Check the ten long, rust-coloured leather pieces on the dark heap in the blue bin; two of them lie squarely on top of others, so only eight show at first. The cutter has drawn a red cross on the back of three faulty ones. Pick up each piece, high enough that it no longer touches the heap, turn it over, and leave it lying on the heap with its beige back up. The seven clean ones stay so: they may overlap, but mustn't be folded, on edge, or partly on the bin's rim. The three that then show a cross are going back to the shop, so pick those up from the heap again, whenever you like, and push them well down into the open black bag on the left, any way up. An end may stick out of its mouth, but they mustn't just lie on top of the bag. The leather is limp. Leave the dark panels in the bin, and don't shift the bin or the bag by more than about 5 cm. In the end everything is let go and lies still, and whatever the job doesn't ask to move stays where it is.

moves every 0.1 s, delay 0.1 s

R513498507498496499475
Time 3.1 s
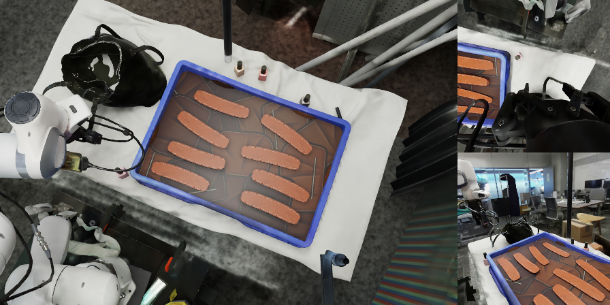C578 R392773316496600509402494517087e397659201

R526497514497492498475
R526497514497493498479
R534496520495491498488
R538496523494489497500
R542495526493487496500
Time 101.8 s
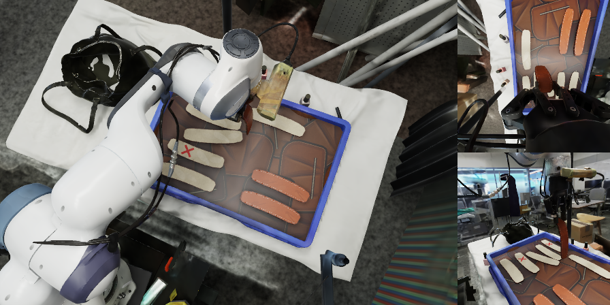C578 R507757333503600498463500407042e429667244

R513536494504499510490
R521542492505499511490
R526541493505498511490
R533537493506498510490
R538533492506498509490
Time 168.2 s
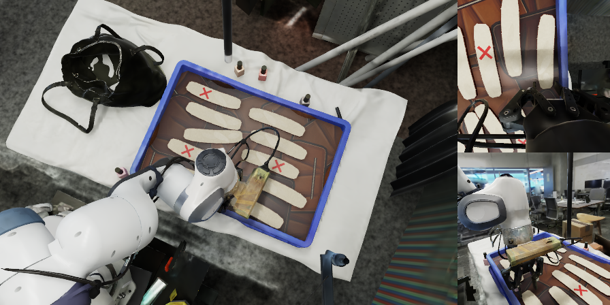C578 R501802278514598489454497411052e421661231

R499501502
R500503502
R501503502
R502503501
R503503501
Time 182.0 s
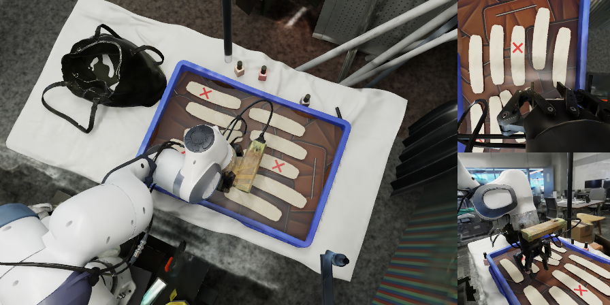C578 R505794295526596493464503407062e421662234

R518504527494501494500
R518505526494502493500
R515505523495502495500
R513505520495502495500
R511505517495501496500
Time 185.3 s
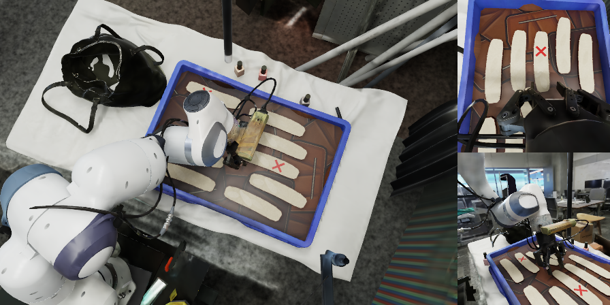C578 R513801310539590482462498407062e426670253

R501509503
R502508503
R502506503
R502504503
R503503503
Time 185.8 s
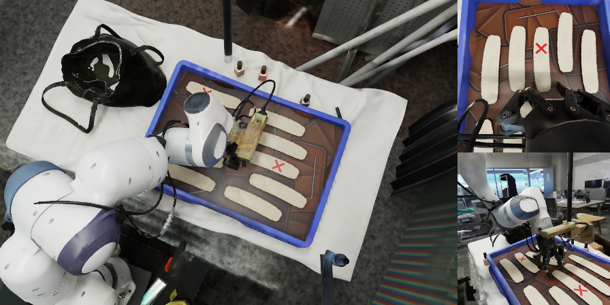C578 R513804310538591482462498407062e427671255

R503502503
R503502503
R502502502
R501502501
hold
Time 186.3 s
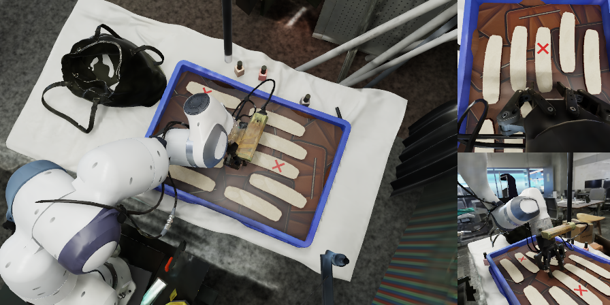C578 R514805311539590484463499407062e427672255

hold
hold
R500499499501501500463
R500499499501501500463
R500499499500500500467
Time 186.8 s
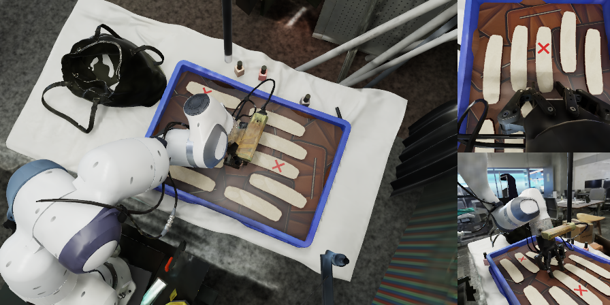C578 R514805311540590484463500407054e427672255

R498501498500500501476
R498502499500500501483
R497502498500500501483
R497502498500500501483
R497502498
R498502498
R498502498
R498502498
R496488499501500503490
R495475499502500506490
R492452500503500509490
R490431501504500512490
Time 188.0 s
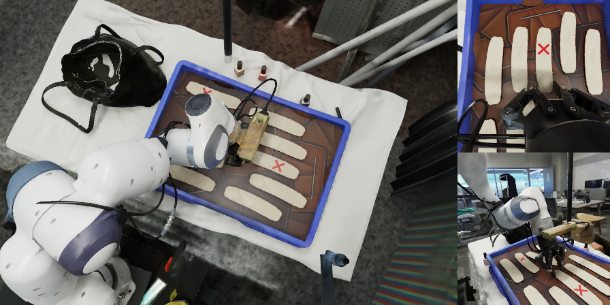C578 R514803311538591485462501407042e427671253

R487415503504499513490
R487431503504498510490
R484432504504498511490
R480434504504498512490
R478429507504498513490
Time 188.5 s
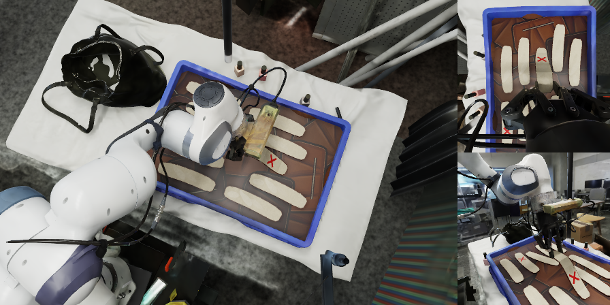C578 R513782312528595490461501408042e423664242

R478428509504498512490
R477431509504497512490
R478443508503497510490
R480453508502497509490
R484466507502497507490
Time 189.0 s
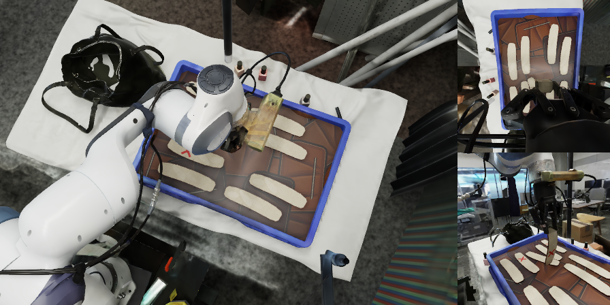C578 R506759313516599494461501408042e418661233

R486475506501498506490
R489483505501498505490
R491488504501498504490
R492490504501497504490
R492491503501497504490
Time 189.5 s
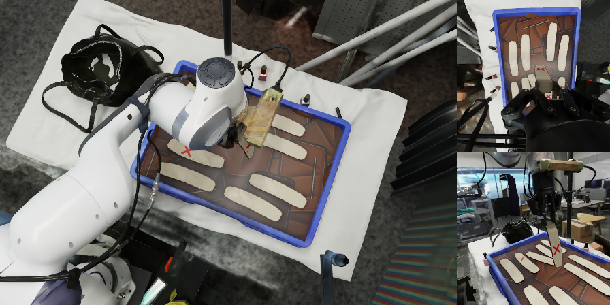C578 R504753314513599495461501408042e416660232

R492491503501497504490
R492491503501498504490
R494491503501498503490
R496493502
R498496501
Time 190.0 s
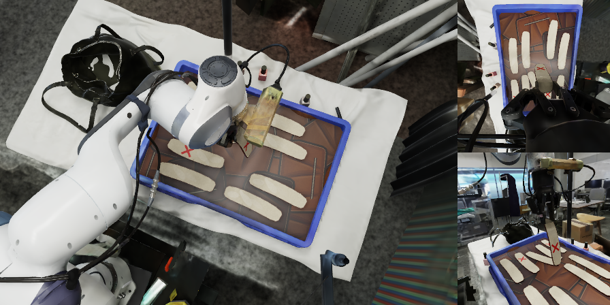C578 R503752315510599496463500407042e416660231

hold
hold
hold
R488496507
R477491515500500501490
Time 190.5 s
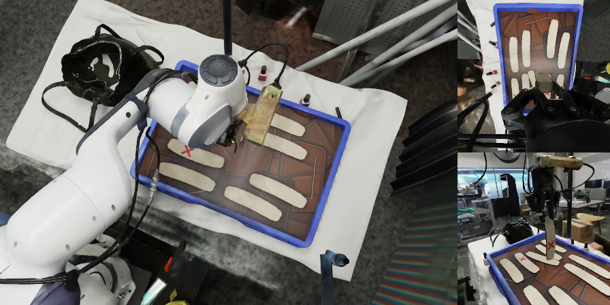C578 R502751315509599496463500407042e416660231

R476490516
R471487520501502501490
R468485522501503501490
R463484525501503502490
R471487519501503501490
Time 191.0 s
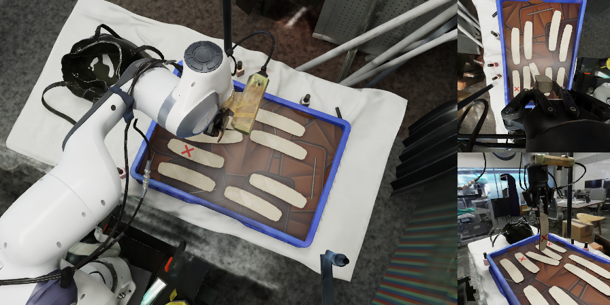C578 R493747322507600497465500406042e414660231

R471488520501503501490
R470488521501503501490
R465487524500503502490
R472489520500503501490
R471489521500503501490
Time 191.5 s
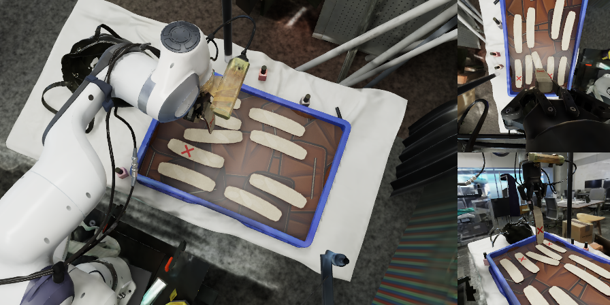C578 R480742329504600498466500406042e412660231

R470490522501503501490
R466489525501504501490
R473492520500504501490
R472492521500503500490
R470492523500503501490
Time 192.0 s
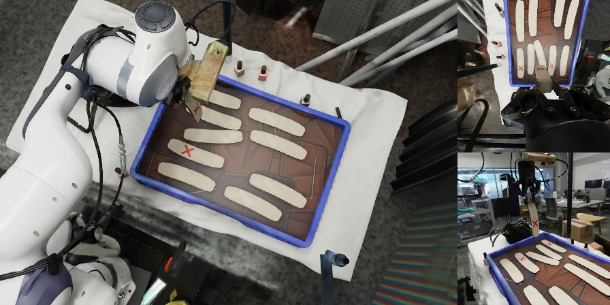C578 R469738337502600499466500406042e411660232

R466492527500503501490
R474495523500504500490
R473496525500504500490
R472497527499504500490
R467497531499503501490
